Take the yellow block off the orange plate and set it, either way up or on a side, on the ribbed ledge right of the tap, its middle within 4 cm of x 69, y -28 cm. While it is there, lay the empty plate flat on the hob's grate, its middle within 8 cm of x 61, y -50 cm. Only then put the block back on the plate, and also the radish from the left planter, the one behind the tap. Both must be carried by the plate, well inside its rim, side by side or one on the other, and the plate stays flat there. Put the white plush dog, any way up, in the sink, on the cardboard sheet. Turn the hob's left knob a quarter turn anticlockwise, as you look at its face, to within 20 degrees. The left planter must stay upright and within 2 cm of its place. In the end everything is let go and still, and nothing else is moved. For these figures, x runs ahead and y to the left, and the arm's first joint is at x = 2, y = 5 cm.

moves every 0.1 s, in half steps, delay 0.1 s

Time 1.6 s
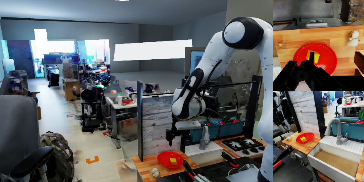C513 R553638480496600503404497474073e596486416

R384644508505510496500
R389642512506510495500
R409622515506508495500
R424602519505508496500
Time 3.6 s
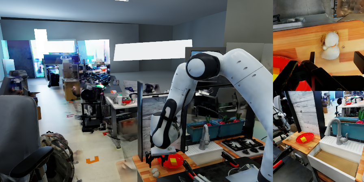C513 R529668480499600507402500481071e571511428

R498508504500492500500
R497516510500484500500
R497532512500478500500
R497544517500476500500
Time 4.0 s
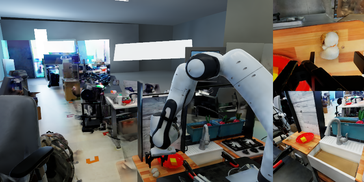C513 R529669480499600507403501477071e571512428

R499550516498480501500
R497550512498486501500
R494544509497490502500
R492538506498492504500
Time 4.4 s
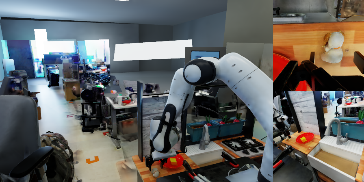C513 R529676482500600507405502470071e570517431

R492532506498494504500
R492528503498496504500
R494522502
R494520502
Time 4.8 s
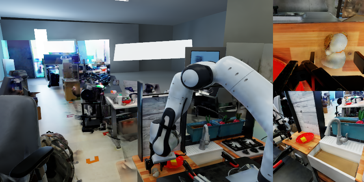C513 R529681483499600508405502469071e568522432

R496512501
R496508501
R496504501
hold
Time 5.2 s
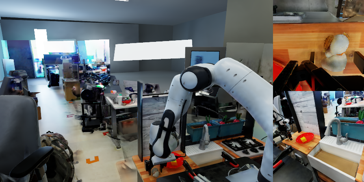C513 R529682483499600508405502469071e568523433

hold
hold
R498498497497496502460
R499498498497498502460
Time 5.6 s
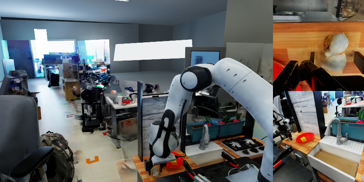C513 R528682483499600507405501468070e568523433

R499496498498498501460
R500496497500500500460
R500496497499500498460
R499496496499500498462
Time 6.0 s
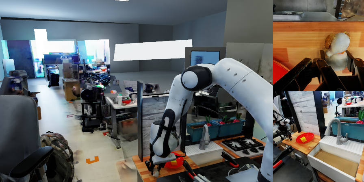C513 R528682483498600507405500467037e570523434

R499496496499500498465
R499496496499500498465
R500496497499500498465
R502496496
R503496498
R503496498
R503496498
R502496499
R502496499
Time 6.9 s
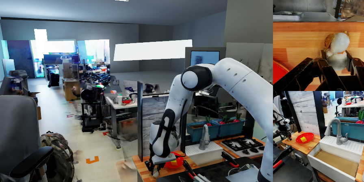C513 R528682483498600506406500467035e570523434

hold
hold
hold
hold
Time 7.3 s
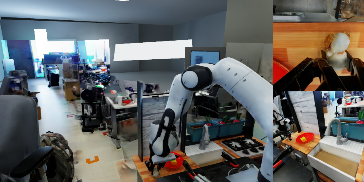C513 R528682483498600506406500467035e570523434

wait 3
R502484499
R503470498
R505436496
R507408492
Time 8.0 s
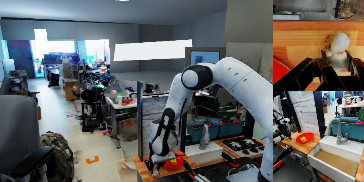C513 R527680483498600506406500467035e571520433

R532378496
R558356497499502498490
R609378507496506498490
R651404516494508499490
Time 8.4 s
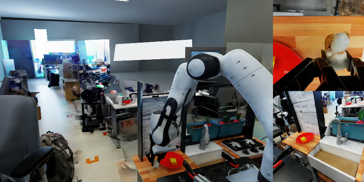C513 R531663485499600506405501468035e577509430

R683440522494508499490
R693466526493508500490
R689480527493508500490
R679484527494506502490
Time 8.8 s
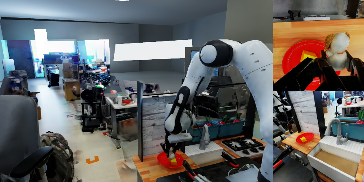C513 R556656489501600503404502472035e589499430

R670482529494506502490
R664480531495506504490
R664478533495506504490
R663478536495508504490
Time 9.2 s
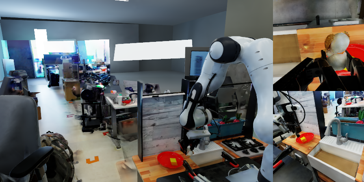C513 R588654495502600499403502476035e604496434

R663480539497508502490
R664484543497508502490
R664488551498506501490
R666492559500506503490
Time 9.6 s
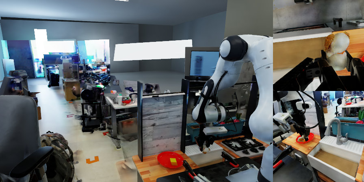C513 R611652499502600496402501480035e615494435

R665502569501508504490
R666516577503508508490
R652552592503508518490
R639584604505508526490
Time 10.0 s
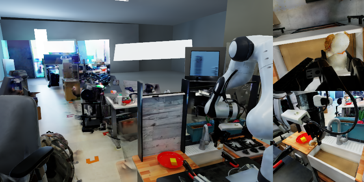C513 R640650507499600496401498484035e630498437

R605626616507510540490
R581656624508510548490
R543674612509510543490
R516680600509508536490
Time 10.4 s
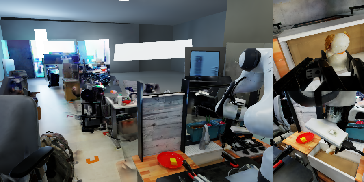C513 R654661518482598497402482487035e645510444

R490668577508506524490
R473652562506506515490
R470626547504506509490
R476606538505504504490
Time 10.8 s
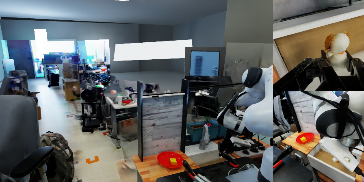C513 R652683525470595499405470488035e654532450

R485588533506504501490
R490578530507504500490
R497570527506506498490
R502566523506506498490
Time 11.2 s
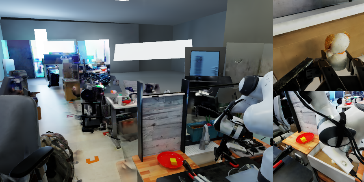C513 R647693526468595498406468488035e653542453

R508562521506506498490
R511558519508506497490
R513554518508506497490
R512550516506506495490
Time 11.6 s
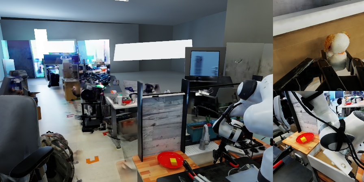C513 R647698527467595499406467488035e653548454

R512542516505504496490
R512534516505504496490
R513528515505504496490
R514526512505504496490
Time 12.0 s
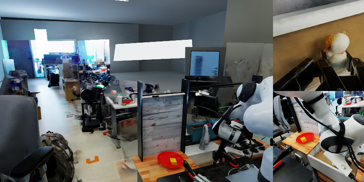C513 R646701528467595499406468488035e653550454

R513524511505504496525
R513522508505504496525
R512522506505504496525
R509516506503504498518
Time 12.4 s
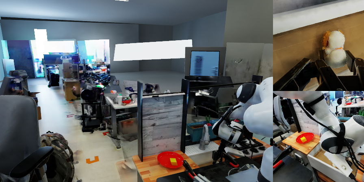C513 R647702529468595500406468489051e653552454

R508512504503502498508
R509508506
R507506502
R506504501
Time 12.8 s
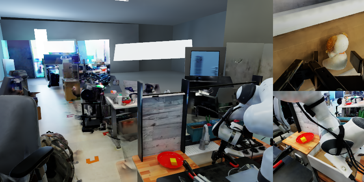C513 R648703529469595502406469489059e653553454

R504502499
hold
hold
hold
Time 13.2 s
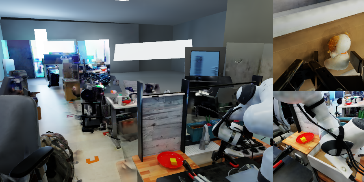C513 R648704529469595502405469489059e653553454

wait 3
R502486499
R506472498
R516442498
R525414497
R532372486
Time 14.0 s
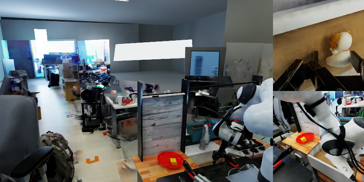C513 R650702531469595503405470490059e654551453

R534338472497494500500
R520314446498484491500
R504300425501476484500
R469310394506462471500
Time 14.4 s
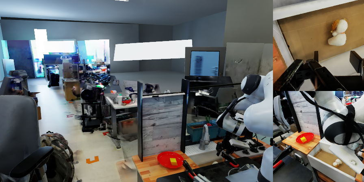C513 R657681533473596506405474485059e654533450

R443322373510452460500
R406352358512440459500
R381374352512434459500
R359406363511430467500
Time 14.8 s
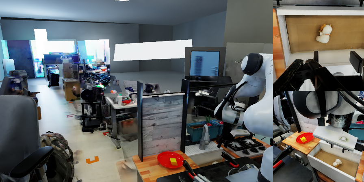C513 R646660521489599508410493458059e644510443

R351430376509430476500
R346456399507430485505
R348474418505430494505
R350492444507430502505
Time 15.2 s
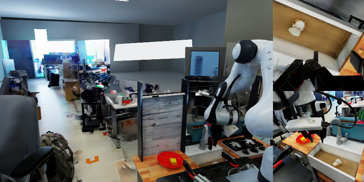C513 R623655509494599510428502431062e631499439

R347504464507430510500
R345516485507430517500
R344530501507432522500
R350542516506434528500
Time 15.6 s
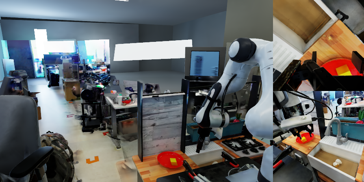C513 R598655503486599509457502410065e627500440

R357552528505438531500
R382550532504448529500
R403548530501458524500
R429536525499468518500
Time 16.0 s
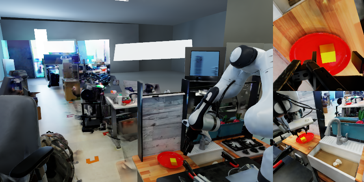C513 R576661505470595505486501401065e633509447

R447526519498476514500
R468514511499484508500
R484508505498490504500
R494502499498494501500
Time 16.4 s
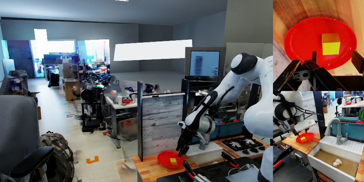C513 R568665508463593502497501400065e636518451

R500500497497494500500
R502498496
R501498494
R502498496
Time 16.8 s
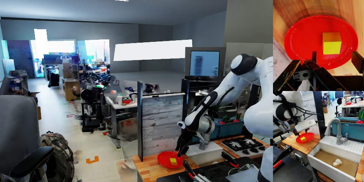C513 R568665508462593502499501400065e637519451

hold
hold
hold
hold
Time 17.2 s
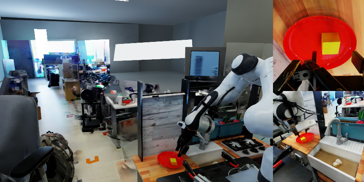C513 R568665508463593500500500400065e637519451

hold
R494514499500502500500
R490528497500504500500
R484544499
R478558501502508499500
R478562507503508498500
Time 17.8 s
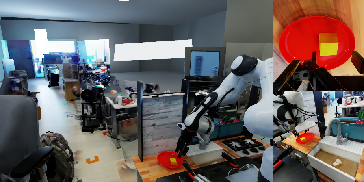C513 R567667507462592499500499400065e637521452

R477560509503508498500
R481552511503506498500
R483544515503506498500
R489538516503508498500
